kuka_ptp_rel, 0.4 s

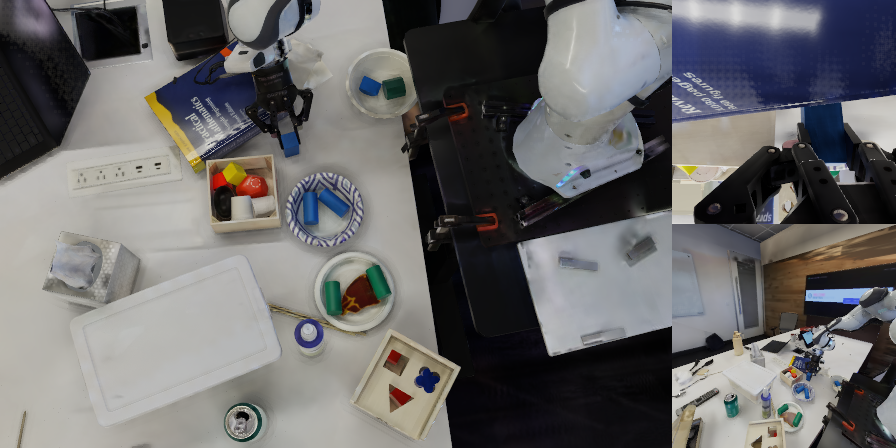R joints -68 69 32 -99 -3 126 -139, 447 -173 44, -7 71 -70, -100 -10 0, 30. Camera 472 389 1379, -6 -27 -96, -98 21 0

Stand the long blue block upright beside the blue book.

PTP_REL {A1 -0.07, A2 0.03, A3 0.12, A4 0.16, A5 -0.24, A6 -0.41, A7 -0.01}
GRIP(57.5)
